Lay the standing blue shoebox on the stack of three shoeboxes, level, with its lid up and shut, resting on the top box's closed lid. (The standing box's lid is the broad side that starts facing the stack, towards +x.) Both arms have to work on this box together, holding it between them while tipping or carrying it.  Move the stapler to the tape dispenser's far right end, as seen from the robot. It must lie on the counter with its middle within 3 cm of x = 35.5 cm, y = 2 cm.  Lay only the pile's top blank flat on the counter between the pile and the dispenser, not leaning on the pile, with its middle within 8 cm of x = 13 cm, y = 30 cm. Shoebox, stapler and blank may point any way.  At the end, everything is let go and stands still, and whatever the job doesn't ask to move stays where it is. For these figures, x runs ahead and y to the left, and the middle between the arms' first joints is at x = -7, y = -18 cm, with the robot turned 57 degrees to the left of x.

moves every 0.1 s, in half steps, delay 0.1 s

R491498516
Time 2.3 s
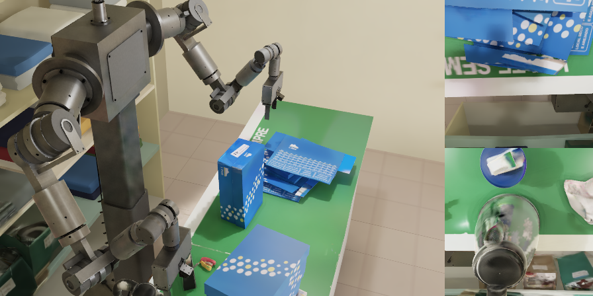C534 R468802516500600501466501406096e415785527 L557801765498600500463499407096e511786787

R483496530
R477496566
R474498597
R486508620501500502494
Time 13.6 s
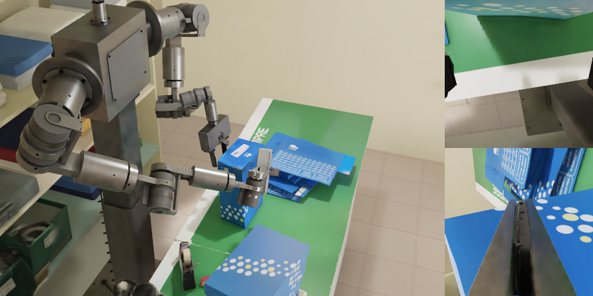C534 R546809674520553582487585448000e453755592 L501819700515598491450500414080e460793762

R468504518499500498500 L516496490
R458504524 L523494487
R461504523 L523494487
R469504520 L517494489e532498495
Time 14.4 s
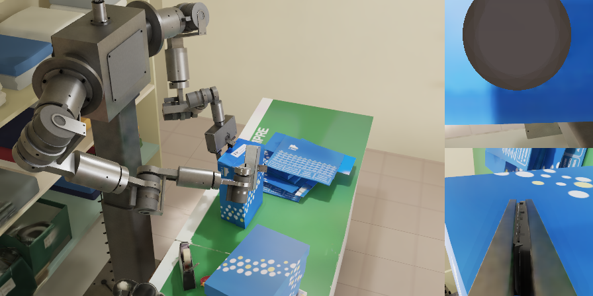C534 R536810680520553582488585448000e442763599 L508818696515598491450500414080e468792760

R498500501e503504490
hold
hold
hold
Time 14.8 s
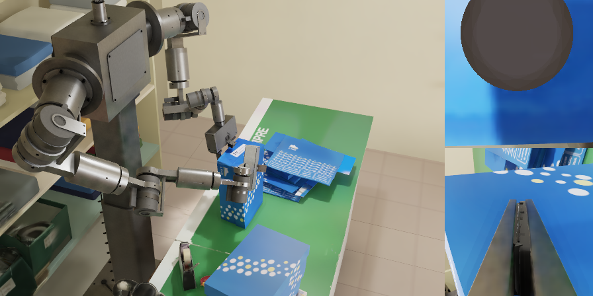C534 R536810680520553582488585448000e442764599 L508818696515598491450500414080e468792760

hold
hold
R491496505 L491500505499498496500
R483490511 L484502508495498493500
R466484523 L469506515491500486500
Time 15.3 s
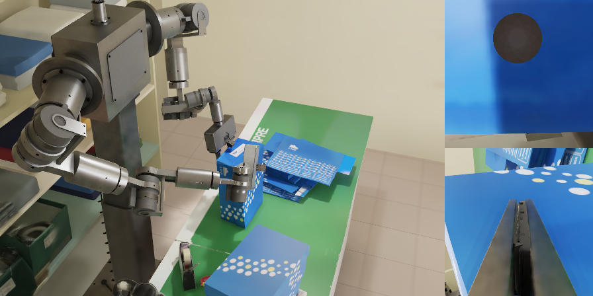C534 R534809681520553582488585448000e440765600 L507818697517598490450500413080e465792762

R452480532 L460508523489500481500
R435478543 L444516533487500475500
R425476551e436532523 L435522538485500469500
R421482552e437534514 L434530541485502469500
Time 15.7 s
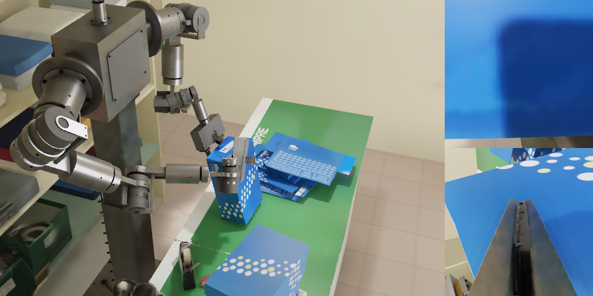C534 R523804688520553582488585448000e430769607 L498819701534592481451500413080e455795780

R422492548 L437532538483502470500
R430490542 L451530530482502468500e454478625
R439488537 L464526524484502468500e467476603
R451486530e473520491 L478518516485500469500
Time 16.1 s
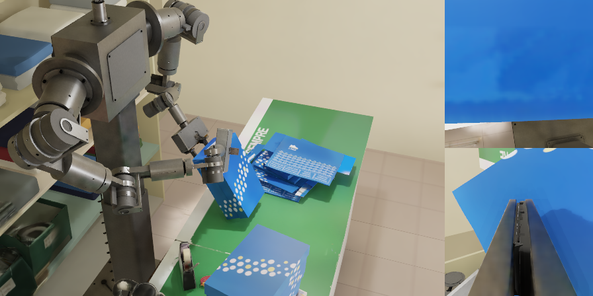C534 R507801698520553582488585448000e417774610 L486825708558575467451499413080e446792809

R460484525e488522479 L490512508484500468500
R488468507 L517488494484502468500
R509446497500504500500 L540468481482502468500
R528426483500510500500 L560446467482502468500
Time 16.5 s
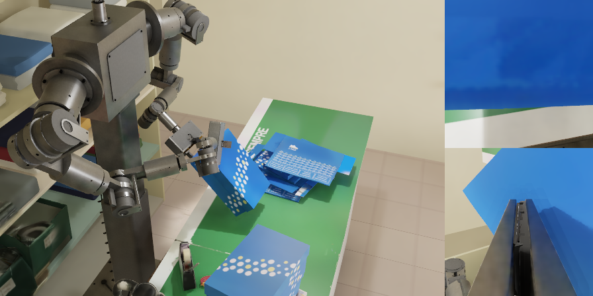C534 R504794701521553582487585448000e417776609 L489823707573553458450500413080e450791817

R536414476500512500500e547492477 L571430461483506470500
R542410470500514500500e556494467 L573422454484512474500
R544416458496516499500 L570422453485516478500
R543416455496518501500 L568420448487518481500
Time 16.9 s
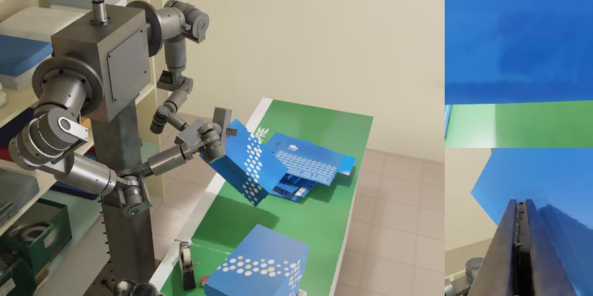C534 R511777695528554579482584449000e424774606 L502809698578535448444500417081e460792816

R542416453498520501500 L564420443488520483500e566500493
R540418445498520501500e558482466 L560420438488522485500e566498489
R536420440496520501500e565480457 L557424435491524486500
R539426431494524500500 L552424428490524491500
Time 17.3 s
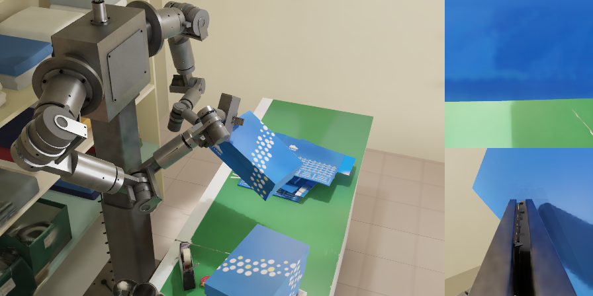C534 R519760684539556573473583451000e434769603 L515792685571521433431500427081e476792814

R533426428496524501500 L548424421490524491500
R527430422496524501500e552474466 L541428415491526493500
R526434418496526501500e555472459 L536432412492526495500
R523440411496526501500 L529436409494524494500e561490439
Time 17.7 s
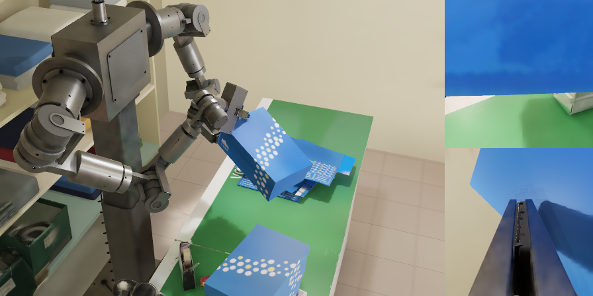C534 R526745668551559563462581454000e444764598 L524778668557513419418500442081e493790806

R517442407497524503500 L525440404494522496500e557488428
R513448402497524503500 L518444398495520498500
R512452398497526503500 L515446395497518497500
R508458393497526503500 L508452393497516499500
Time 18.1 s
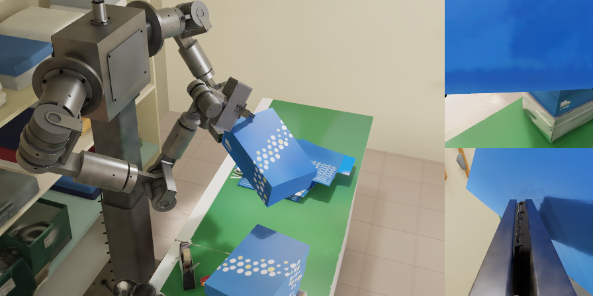C534 R529733647560562550452578460000e453758591 L528766646543509410410500457081e506786791

R503462390497526503500 L503458392497514499500
R500468389497526503500 L500464389500508500500
R499474387498524505500 L498470388500506500500
R497480386499524504500 L495476387e487476394
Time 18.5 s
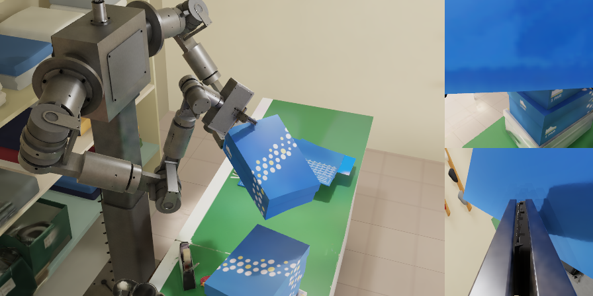C534 R529726623566566537443575468000e459753584 L529759623535509407407500464081e514780770

R494486385499526503500 L493480388e474478393
R495494391497524503500 L491488393
R495498398498522505500e509494471 L492494396
R496502414499518504500e503500480 L493500415
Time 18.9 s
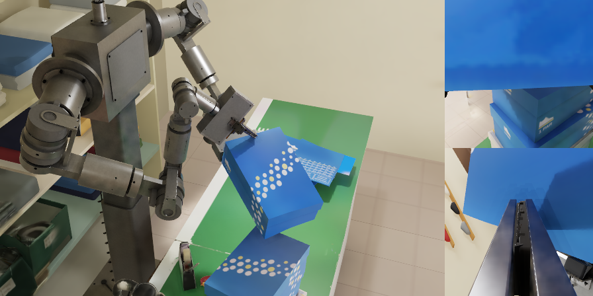C534 R528724600569568523435573478000e463750574 L528757599534509406406500465081e510775749

R498506435501512502500 L494502432
R498508454501508502500 L496504455
R497506469499506503500 L497502469
R499504485 L499500485
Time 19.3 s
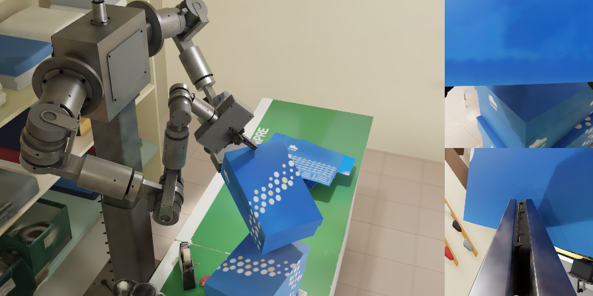C534 R528725587570570517432572484000e464751570 L527758587534509406406500466081e505771738

L499498496
hold
hold
R500502494500502500500 L500500494
R500504487 L499502485
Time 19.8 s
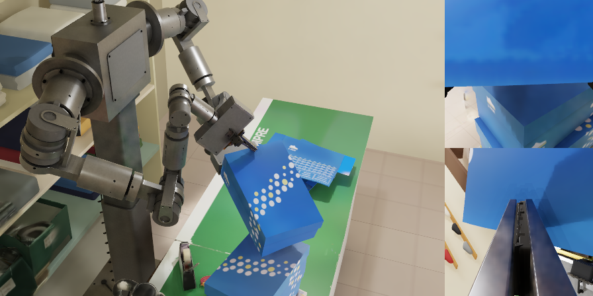C534 R528725586570570516432572485000e464751569 L527758585534508406406500466081e504770736

R499510475500506500500 L499506475
R500514464501508502500 L498510467
R501518461501508502500 L499514462
R501520461499508503500 L501518461
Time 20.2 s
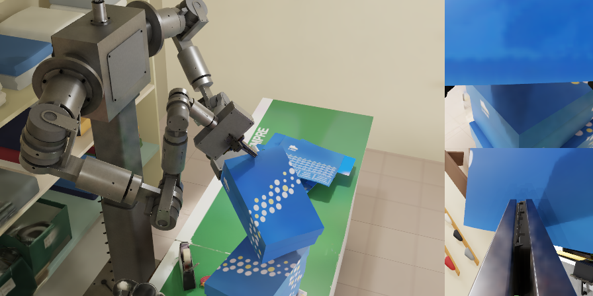C534 R528727580570570513431571488000e463752566 L527760580534508406406500466081e501768731

R502526463499506503500 L502522463e490476467
R502528465501506502500e483524494 L502526465e495472468
R502532470501506502500e480526499 L504528469
R502536476498504501500 L503532473
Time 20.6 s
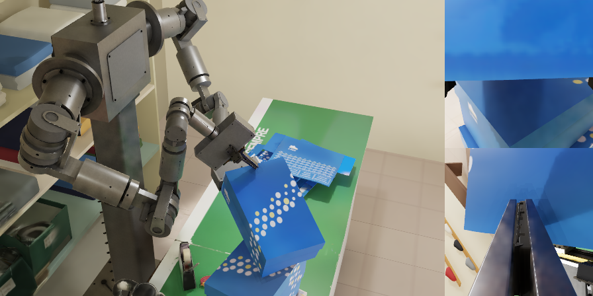C534 R528732572570571509430570492000e460757563 L528766572534508406406500466081e498763725

R503540480498504501500 L503536480
R504542482 L504538482
R503544486 L503540486
R501544491501502502500 L503540490
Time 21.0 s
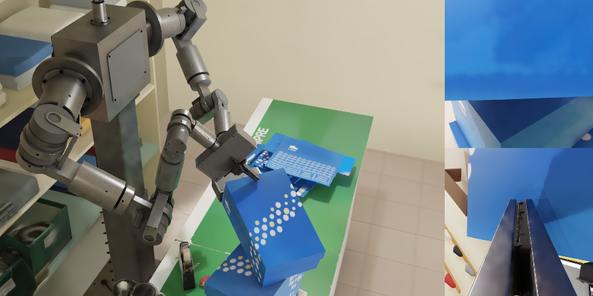C534 R529740568570571507429570493000e455763561 L528773568534508406406499466081e497758719

R501536496 L502542495504500499500
R501528497 L499540498
R499512498 L499542503508500504500
R497500499 L497544503512500504500
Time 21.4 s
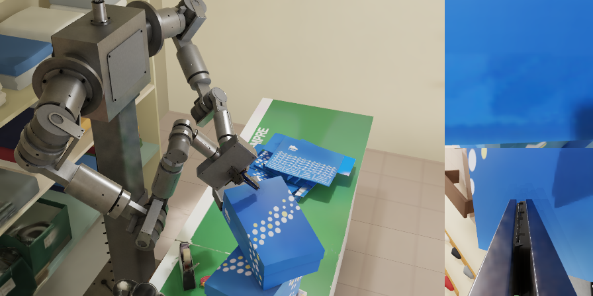C534 R529747567569572507429570494000e451768561 L529783567534511407406500466081e496754716

R500484500 L498544505515500505500
R500476500 L498544505515500505500
R500470500 L499538503510498505500e497492492
R501468502 L499534503507500502500e498488490
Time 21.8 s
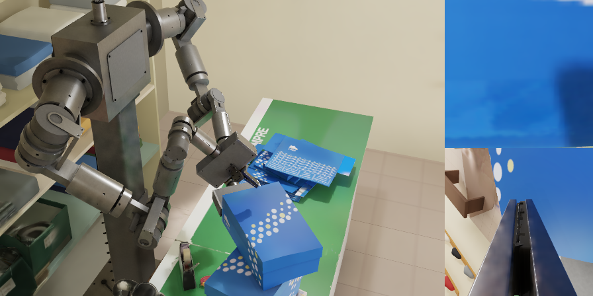C534 R529744566569572507428570494000e453765561 L528792568534521408406499465081e494755716

R503476501 L499522503
R502484499 L501512502
R500492500 L500506500
hold
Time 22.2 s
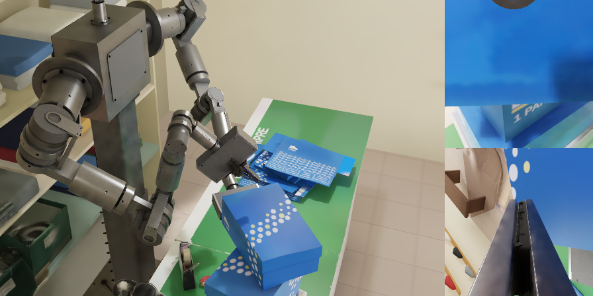C534 R529739566569572507429570494000e456762561 L528796568534524409406500466081e494754715

hold
hold
R499486496500500500514 L494500517
R497472492500500500512 L489502534
R497466491500500500516 L488508572
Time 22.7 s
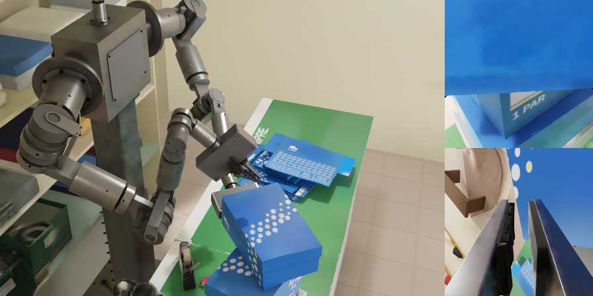C534 R529737566569572507428570494011e458760560 L527796570533523409406501466081e495758719

R497466491500500500512 L483510600
R498458488499500498522 L488518632e528598641
R497450486499500498519 L494522643
R496456489500500500517 L504526641510494498500
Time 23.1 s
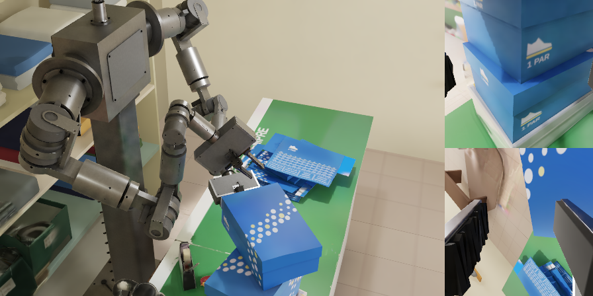C534 R528729564569572507429570494041e462753559 L524797592534523409406500465081e499776742

R497462491500500500512 L512528638517488494500
R499474492500500500508 L515530635524484489500
R500484494500500500505 L521530635529478487500
R499492496 L523532634531476486500e485524563
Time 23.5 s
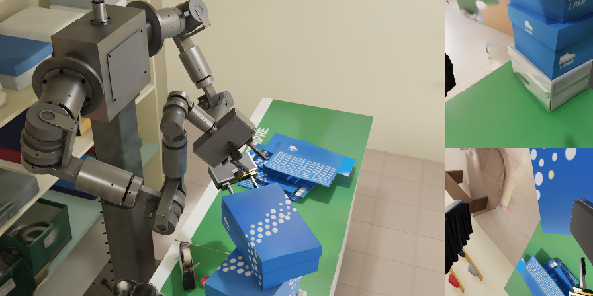C534 R528722562569572507428570494059e466747557 L528803622545534418411512456081e504784765

L526532631533474486500e475522554
Re498502511 L531534631537472484505
Re498502513 L532534629539472484505
L534536624539470484500
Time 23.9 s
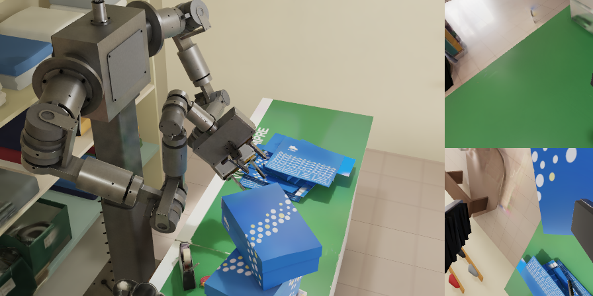C534 R527722562569572507428570494060e467746558 L535810651565546440425536445085e500788775

L537536619538470482500
L537536614538470482500
L538538610540470481500
L538538605541470483506
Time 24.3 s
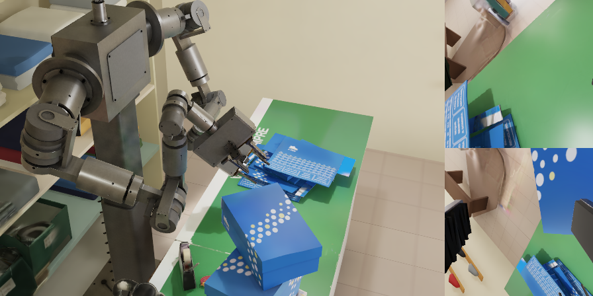C534 R527722562569572507428570494060e467746558 L544818677583549473445562444085e496790777

L539538603541470483506
L540540598540470481500
L539542596540470481500
L540544592540470481500
